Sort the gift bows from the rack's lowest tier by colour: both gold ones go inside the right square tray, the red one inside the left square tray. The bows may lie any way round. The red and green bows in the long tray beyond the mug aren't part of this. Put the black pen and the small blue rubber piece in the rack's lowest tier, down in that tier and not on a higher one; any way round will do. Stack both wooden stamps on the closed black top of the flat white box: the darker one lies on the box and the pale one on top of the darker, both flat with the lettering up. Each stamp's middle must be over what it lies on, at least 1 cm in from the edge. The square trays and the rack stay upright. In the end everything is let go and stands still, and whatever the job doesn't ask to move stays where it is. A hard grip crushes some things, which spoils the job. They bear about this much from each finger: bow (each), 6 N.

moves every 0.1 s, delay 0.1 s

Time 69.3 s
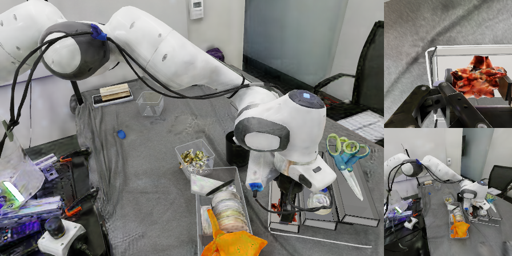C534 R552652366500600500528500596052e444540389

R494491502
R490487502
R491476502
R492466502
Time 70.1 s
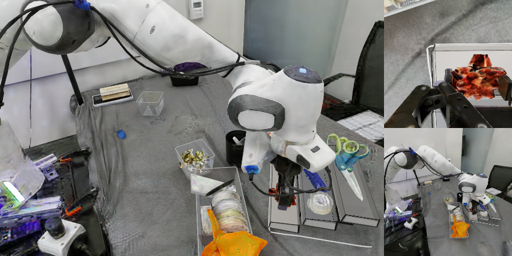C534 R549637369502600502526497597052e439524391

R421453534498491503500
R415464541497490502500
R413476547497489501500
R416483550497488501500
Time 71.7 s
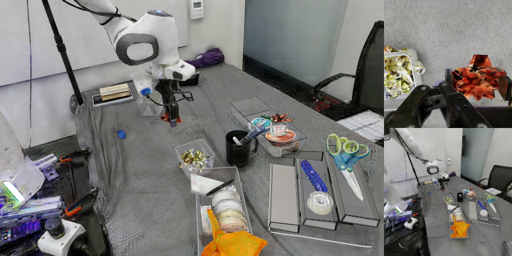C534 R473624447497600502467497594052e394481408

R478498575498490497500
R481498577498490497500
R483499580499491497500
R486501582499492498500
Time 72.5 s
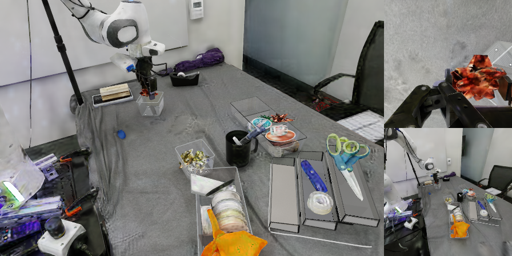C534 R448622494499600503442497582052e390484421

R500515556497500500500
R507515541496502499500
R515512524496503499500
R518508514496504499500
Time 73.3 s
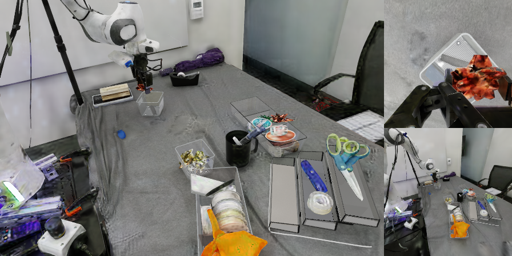C534 R441626511498600502439497579052e391490431

R518502506498503499500
R515501507
R510499507
R505497505
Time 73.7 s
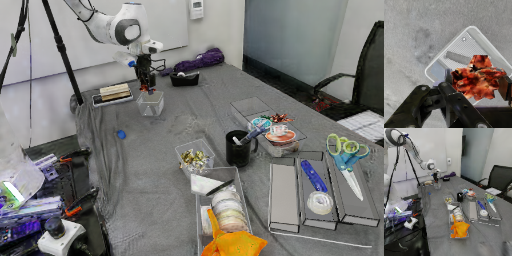C534 R445627512499600500441499581052e393492432

R501497503
R499497501
R498498499
R497499498
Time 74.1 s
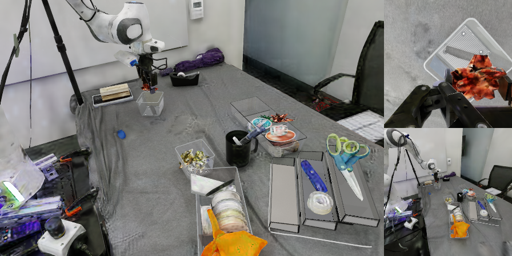C534 R446627513499600500441499581052e393492433

R497499498
R497499498
R497499498
R497499498
R497499498
R498498499
R498498499
R499498499
R499498499
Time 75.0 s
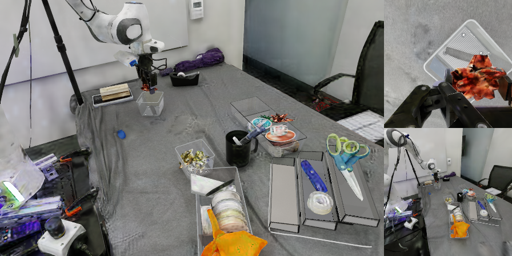C534 R445627513499600500441499581052e393492433

hold
hold
hold
hold
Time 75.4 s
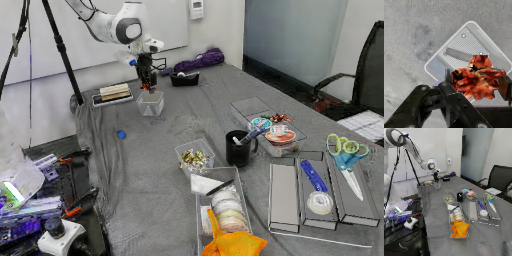C534 R445627512499600500441499581052e393492433

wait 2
R502507502
R502514502
R503529504
R505543506
R505547506
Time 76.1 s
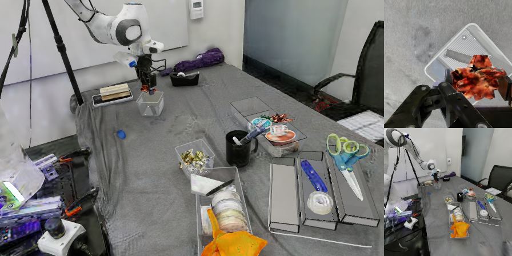C534 R445629512499600500441499581052e394493433

R506545507
R506536507
R507528509
R507519508
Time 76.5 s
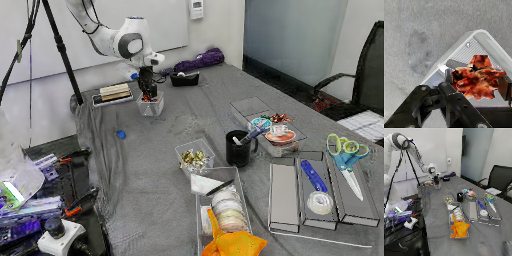C534 R444640511498600500441499581052e396498438

R506512507
R506508506501500499512
R506506506501500499512
R506506506501500499509
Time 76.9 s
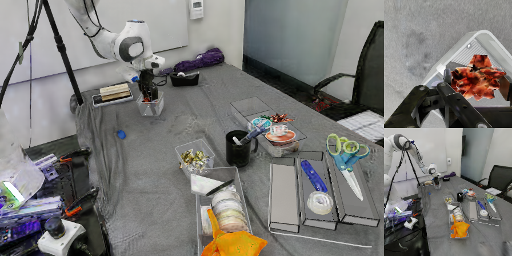C534 R444643511498600500441499581059e397499439

R506506505
R505507505
R505507505
R504506504
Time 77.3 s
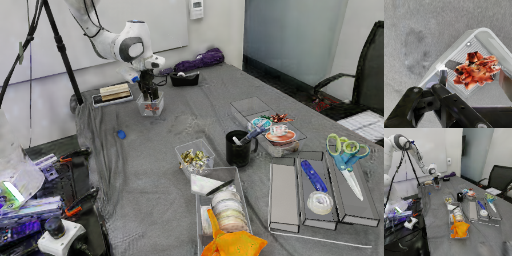C534 R445643512499600501441499581064e397499439

R504504503
R503502501
R502500500
R500492498
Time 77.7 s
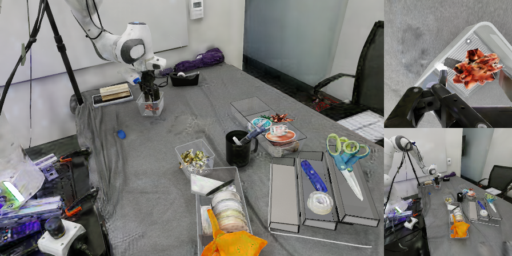C534 R446645513499600501441499581064e398501440

R498485497
R497472496
R496459495
R485451479498501501511
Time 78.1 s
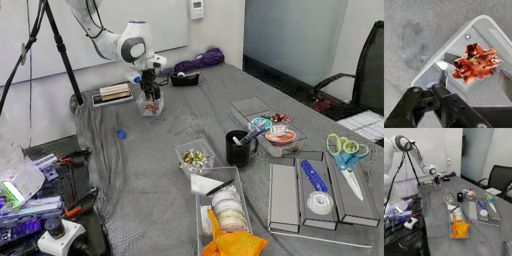C534 R447642514500600502441499581064e398500439

R472448463498503501511
R456462440498506501508
R444477422498510501500
R438492411498512501500
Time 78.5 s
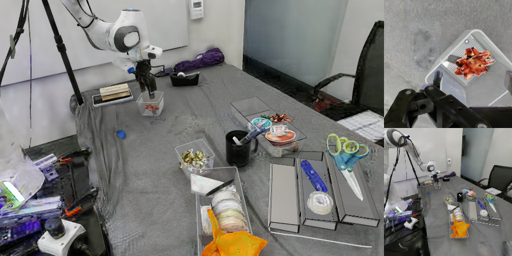C534 R442632508500600501443499582076e392492432

R438502408500514501500
R443508414500512500500
R449510422501511500500
R461506441501507500500
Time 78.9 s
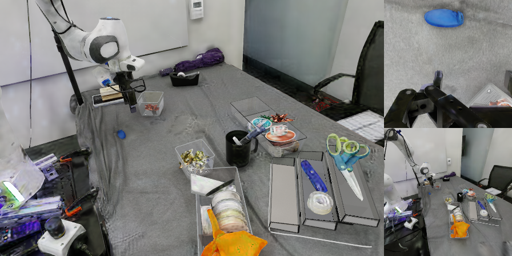C534 R427635485499600499453500588075e385483423

R471502456501505500500
R482496473501503500500
R489493485501503500500
R493492491
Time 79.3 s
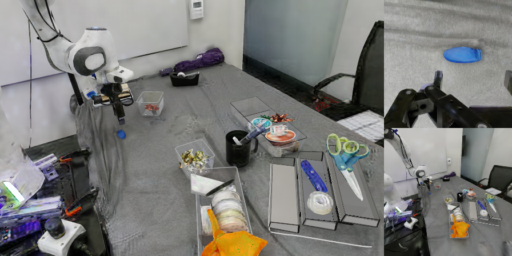C534 R420638473499600499455501590075e383481419

R494492493
R494492494
R494493493
R495493494
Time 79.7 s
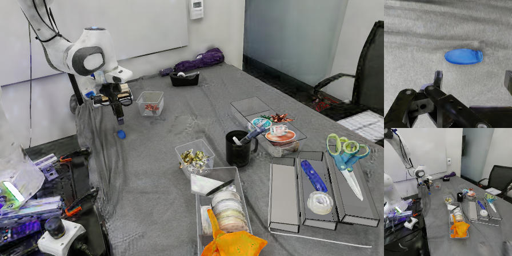C534 R419638473499600499456500590075e382480418

R496495496
R498497498
hold
hold
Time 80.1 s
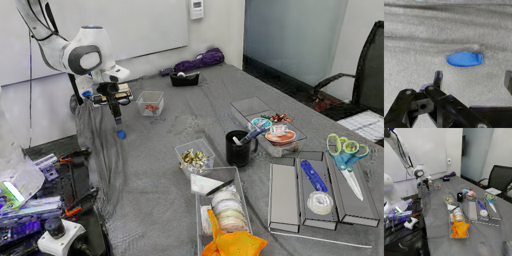C534 R418636471499600500458500591075e381479415

hold
R501502501
R501502501
R501502501
R501502501
R501502501
R501502501
R501502501
R501502501
R501501501
R501501502
R501501502
hold
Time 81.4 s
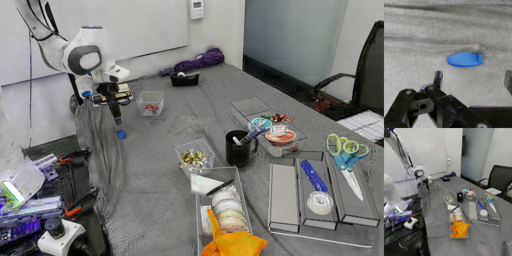C534 R418636471499600500458500591075e381479415

hold
hold
hold
hold
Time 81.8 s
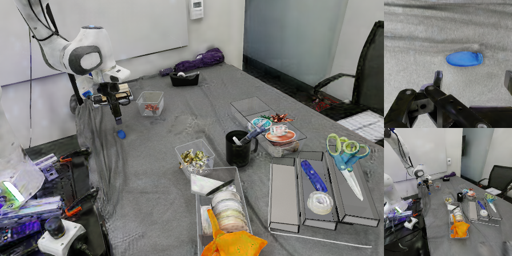C534 R418636471499600500458500591075e381480416

R501506499
R501513499
R502529500
R503542501
R503544501
R503541501
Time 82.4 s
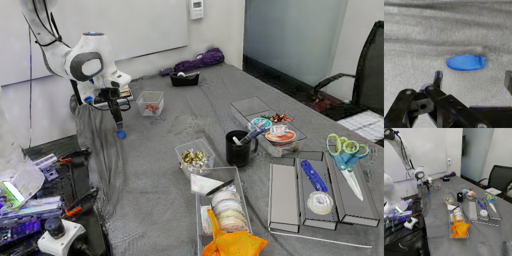C534 R418643471500600500458500591075e384482421

R502533502
R502526503
R501517502
R499512501
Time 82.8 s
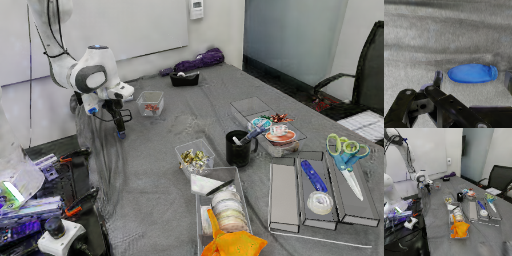C534 R419653471499600499458500591075e390489430

R499506500
R498503500
R499500501
hold
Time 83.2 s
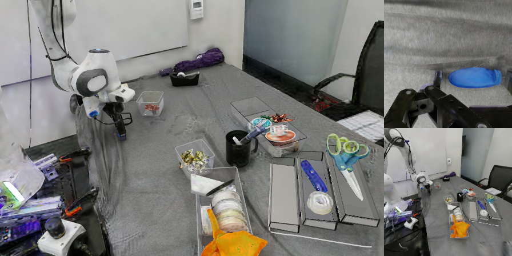C534 R419655471500600499458501591075e391491432

R499499501
hold
R498499501
hold
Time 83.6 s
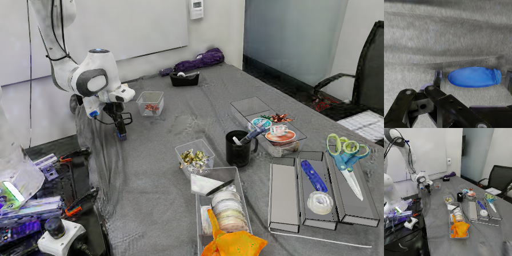C534 R419655471500600499458500591075e391491432

hold
hold
hold
hold
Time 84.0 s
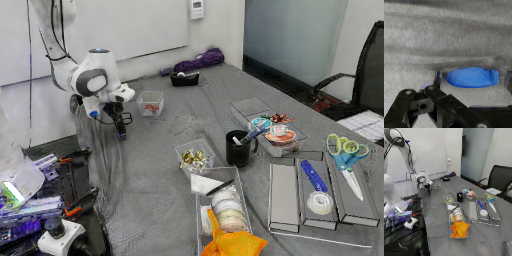C534 R419655471499600500457500591075e391491432

hold
hold
hold
R499500499500500500485
R500500499500500500485
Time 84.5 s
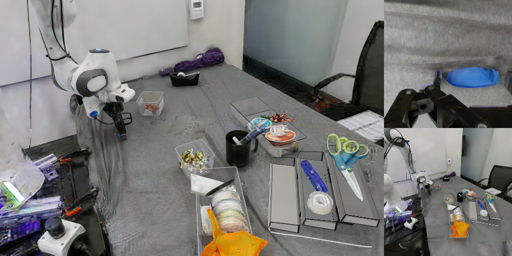C534 R419655471499600500457500591073e391491432

R500500499500500500488
R499499497e499499498
R499500497
R499499498
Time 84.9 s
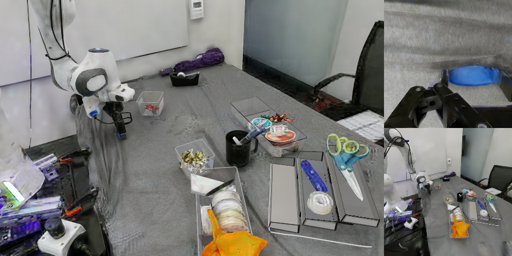C534 R419654471499600500458499591061e391490431

R499499498
R499499498
R499499498
R499499498
R499499498
R499499498
R499499498
R499493498
R500486498
R502474498
R505463497
R520454484500502500500
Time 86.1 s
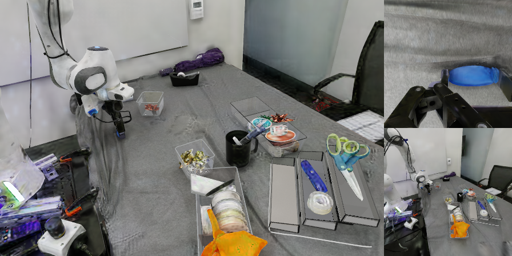C534 R418652471499600500457500590061e390488428

R535450471500503499500
R551454455500506499500
R558459445500507500500
R561466440500508500500
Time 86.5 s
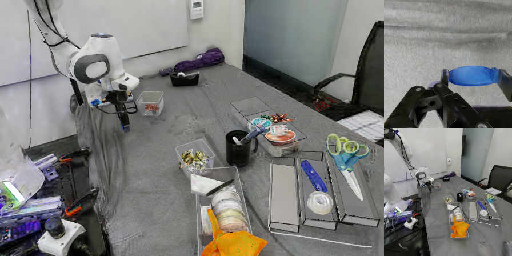C534 R429640463499600500461500592061e386481417

R560471440500509500500
R560475442500510500500
R560478443500511500500
R563480445500511500500
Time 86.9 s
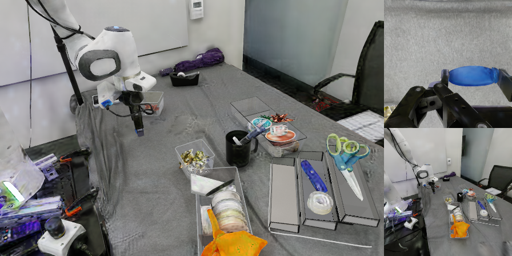C534 R447632443500600500471500596061e386478405

R565481445500512500500
R567483445500512500500
R569485445499512501500
R571489445499513501500
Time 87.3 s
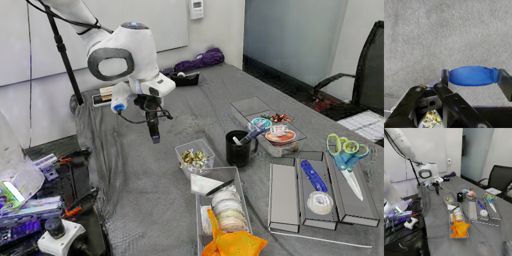C534 R465626425500600501483499599061e388477400

R574493445499513501500
R577498445498513501500
R578501445498513501500
R580504446497512501500
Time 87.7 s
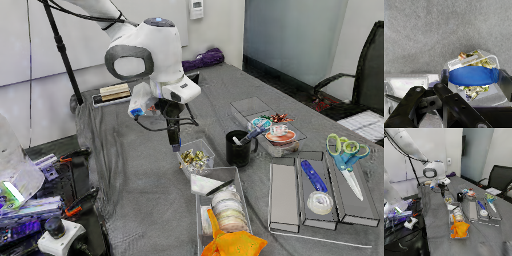C534 R484621407501600503497497600061e395480398

R582506447497512502500
R584509448497511502500
R586511449498511502500
R588516451498510502500
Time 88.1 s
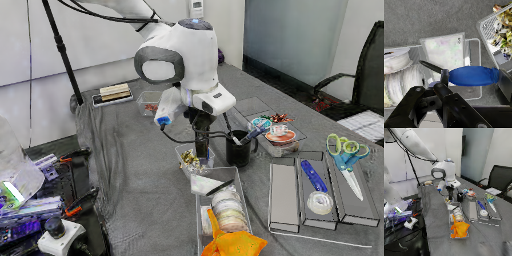C534 R504620391501600503511497599061e407487398

R590519453498510502500
R592525458497509501500
R594530462497508501500
R588536472498506501500
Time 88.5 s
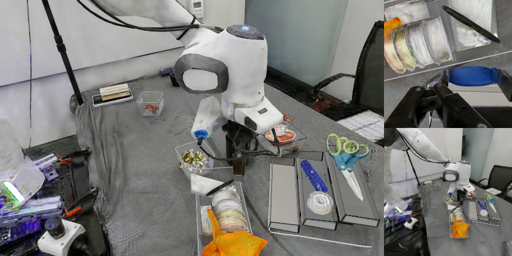C534 R526621376501600502522497598061e423499396

R582540480498506502500
R565537490498504501500
R551533497498503501500
R535524503
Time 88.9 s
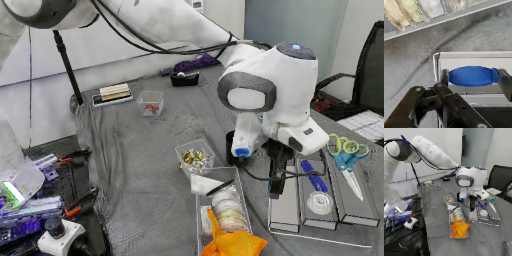C534 R545629368500600502526498596061e436517392

R523515506
R516509506
R511506506
R508506505
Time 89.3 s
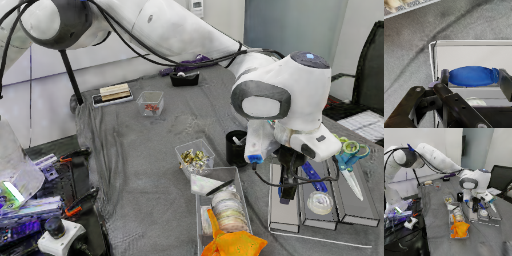C534 R551632368500600502526498596061e440526391

R506507505
R505508504
R504506503
R503503501
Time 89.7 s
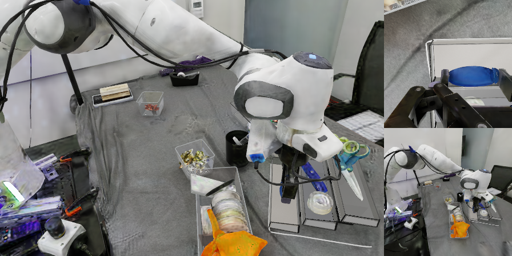C534 R552634369500600502528499596061e441528391

hold
R500498499
R499497498
R498498498
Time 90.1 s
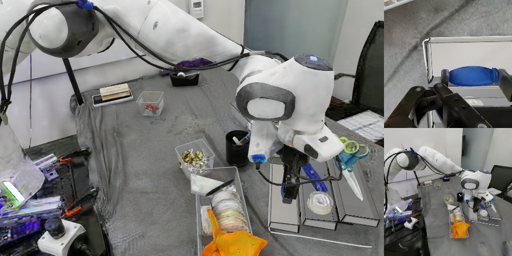C534 R553634370500600501528499596061e441530391

R497499498
R497499498
R497499499
R498499499
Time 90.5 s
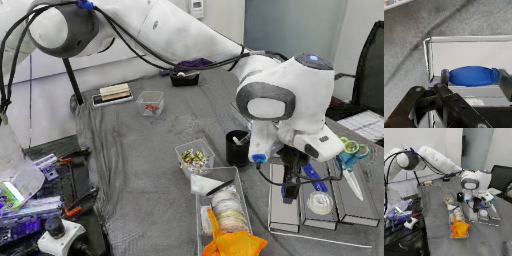C534 R553634369500600501528499596061e441530391

R498499500
R498499500
R498499500
R498499500
R498499500
R498499500
R498499500
R498499500
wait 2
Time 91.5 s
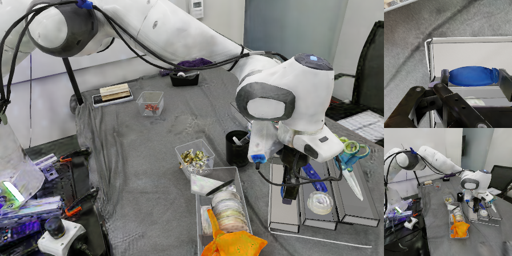C534 R553634369499600501528500596061e441529391

hold
hold
hold
hold
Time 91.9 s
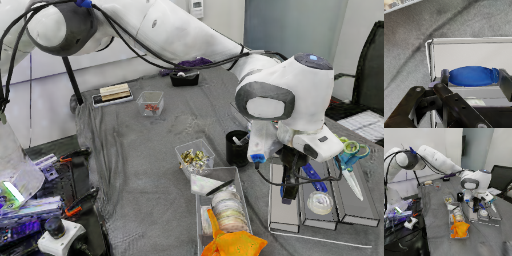C534 R552634369499600501528499596061e441529391

R502507501
R503514500
R506529499
R509543498500499499500
R511546498
R513544498
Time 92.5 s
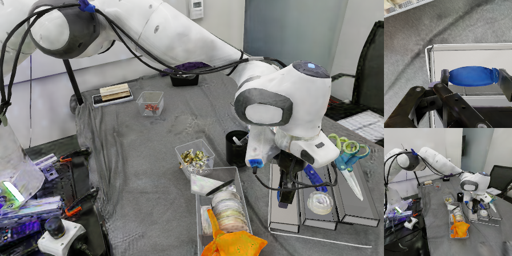C534 R550640369497600500528500596061e442531391

R514536498
R515528499501499497500
R513518499501499497500
R511512500501500497500
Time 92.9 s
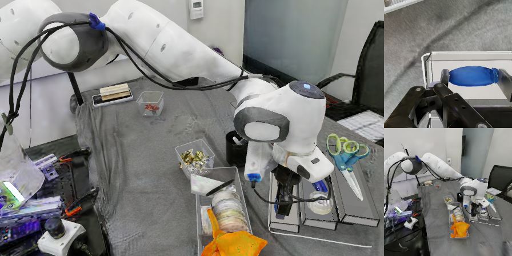C534 R550649369497600499527502596061e443537391

R511508500501500497506
R511506500501500497506
R510506500501500497505
R510506500502500497500
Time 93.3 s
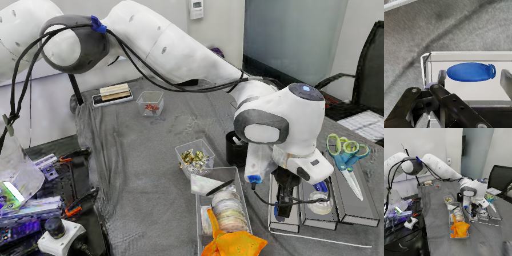C534 R550650369497600499527502596067e443538391

R510506500502500497500
R508507500
R507506499
R505504500
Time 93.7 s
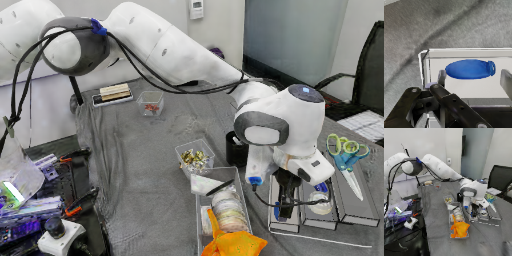C534 R552651369499600500527500596067e444539390

R504502501
R502500502
R500493502
R497486501
